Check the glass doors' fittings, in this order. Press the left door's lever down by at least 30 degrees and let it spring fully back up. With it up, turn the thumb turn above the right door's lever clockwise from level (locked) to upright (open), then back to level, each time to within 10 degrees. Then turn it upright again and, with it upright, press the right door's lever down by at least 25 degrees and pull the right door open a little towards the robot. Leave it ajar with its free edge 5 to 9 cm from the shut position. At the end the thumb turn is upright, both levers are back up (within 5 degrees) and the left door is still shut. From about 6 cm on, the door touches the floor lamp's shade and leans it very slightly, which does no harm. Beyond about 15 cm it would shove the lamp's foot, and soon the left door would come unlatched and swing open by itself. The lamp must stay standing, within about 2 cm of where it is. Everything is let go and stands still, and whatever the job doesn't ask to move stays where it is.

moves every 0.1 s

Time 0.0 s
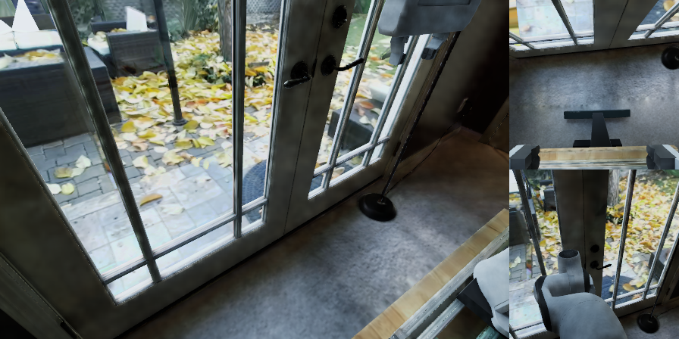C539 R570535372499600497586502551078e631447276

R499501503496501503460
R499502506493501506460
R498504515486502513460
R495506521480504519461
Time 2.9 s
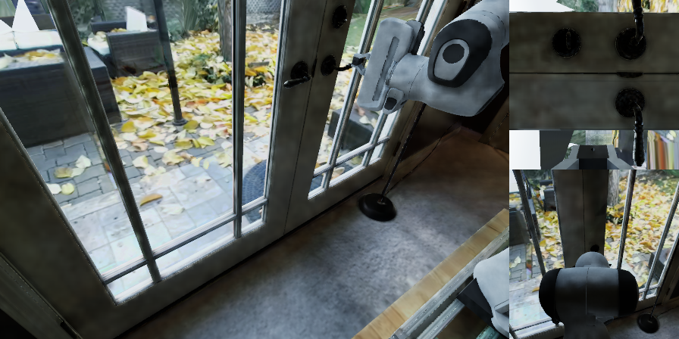C539 R563549424435499576500600501000e605445327

R473506510500496500500
R462508514500494500500
R455511518500492500500
R454511519500493500500
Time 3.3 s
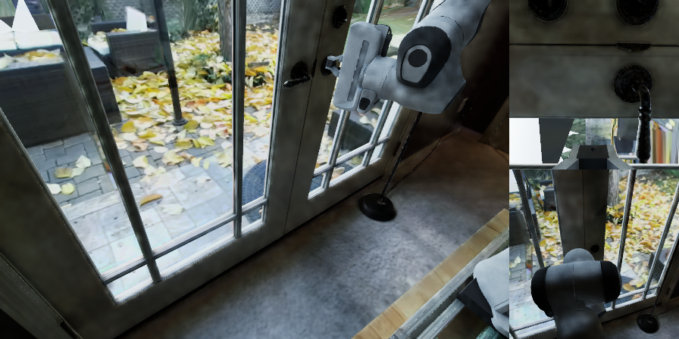C539 R546552430428499569500600501000e593450334

R455511519499493501500
R455511518499493500500
R466516515500495500500
R476519511500497500500
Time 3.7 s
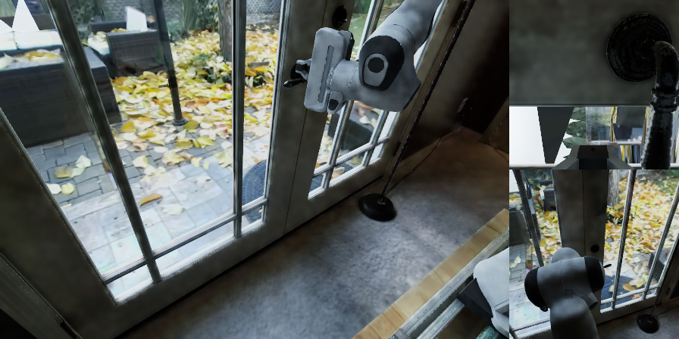C539 R530557436422499563499600500000e583457341

R489521505
R495520503e497512516
R500518502e501510516
R501518502
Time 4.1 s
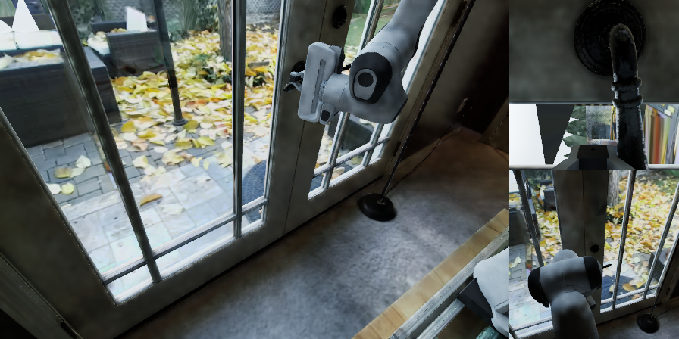C539 R527566437421499562499600501000e580463347

R503520504
R504520504
R505516505
R505514505e506509514
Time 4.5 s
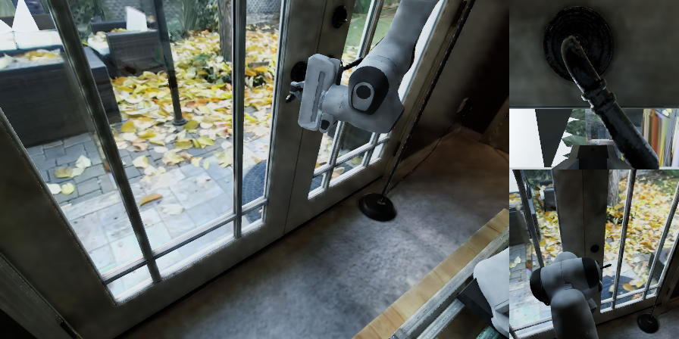C539 R529573438422499562499600501000e578467351

R503508503e508504510
R501504502
hold
hold
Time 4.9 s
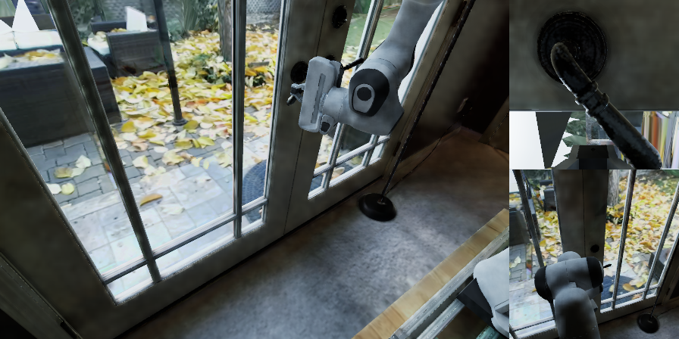C539 R529574438421499562499600501000e580467353

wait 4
R498495499
R495488498
R495477497
R497471498
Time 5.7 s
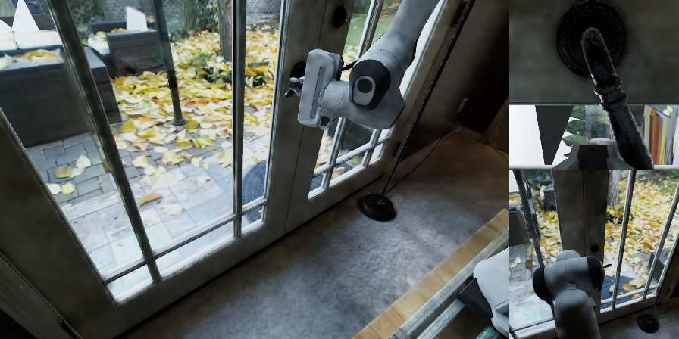C539 R527568437421499562499600501000e582463350

R503464502e521478484
R508461506e524478483
R525467516499503500533
R536475520499506500533
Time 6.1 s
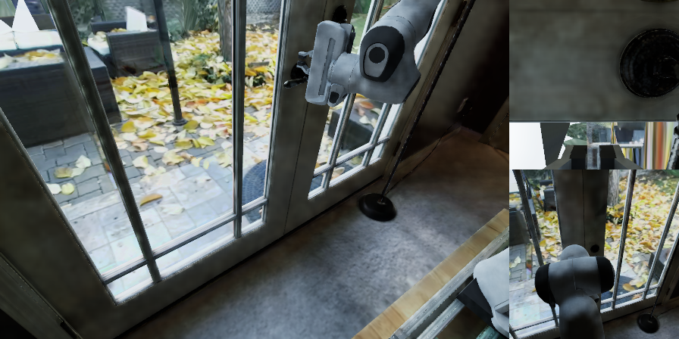C539 R534553442424499565499600500019e590455343

R543481524500507500524
R542480524500506500500
R542481525499506500500
R542481525499507499500
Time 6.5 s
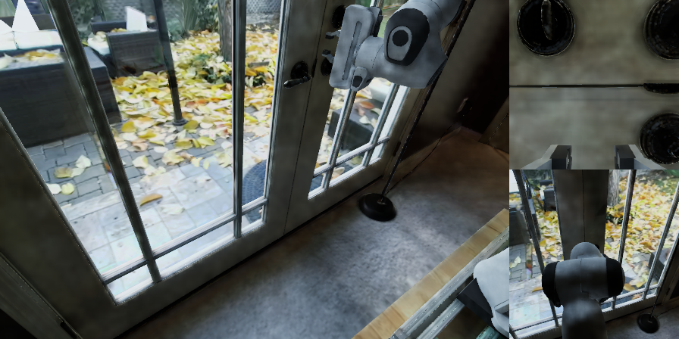C539 R553545453432499573499600500031e596453342

R541481525500507499500
R541480525500506500500
R536483528500506500500
R530484531499506500500
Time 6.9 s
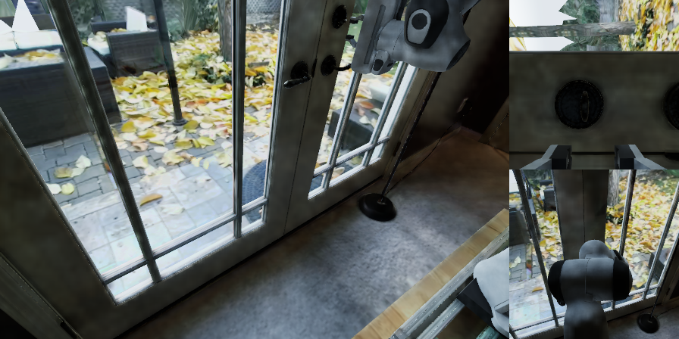C539 R570537464440499580499600501031e600452342

R510491525499503500500
R498497519
R495502508
R500500504
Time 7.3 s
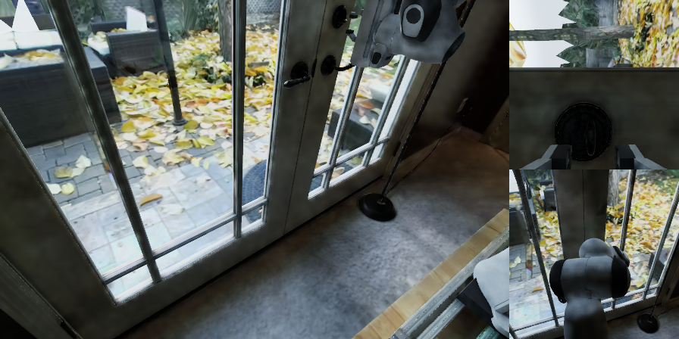C539 R570536470441499581499600500031e599454345

R501498500
R501498500
hold
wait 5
R496500505
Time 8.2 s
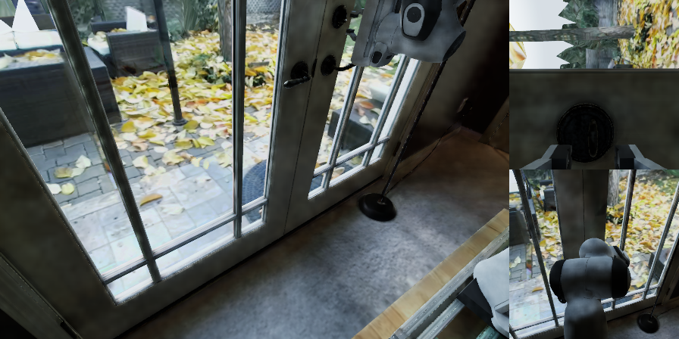C539 R570536471441499581499600500031e599454345

R492500511499500501500
R489500516498500502500
R489501517498500502500
R494501510499500501469
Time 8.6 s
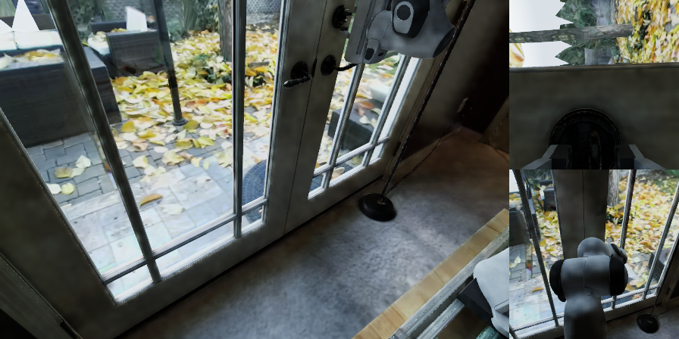C539 R566535476441500581497600498023e597456348

R498501504500500500469
R500501500500500500485
hold
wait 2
R500500500500500500514
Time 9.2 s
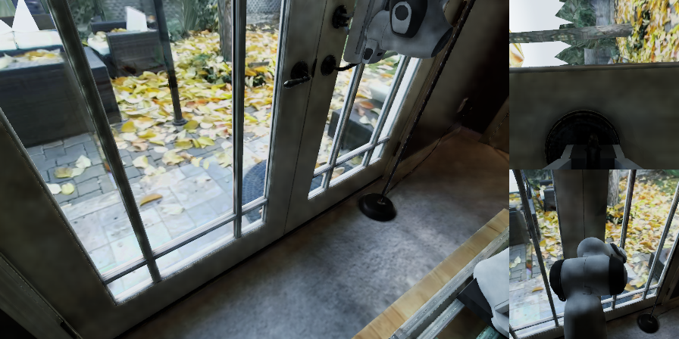C539 R566536476441500581497600498009e597457348

R500500500500500500492
R500500500500500500491
R500500500500500500492
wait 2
R500500500494500509492
